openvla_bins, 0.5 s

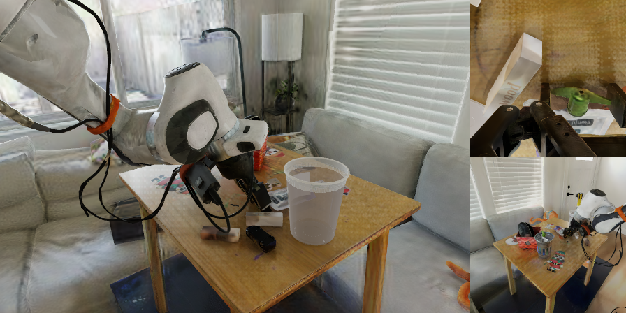R 56 108 716, 42 74 52, -42 -35 84, 55. Camera 391, -3 -92 -39

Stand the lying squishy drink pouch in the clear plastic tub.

109 79 109 84 89 130 43
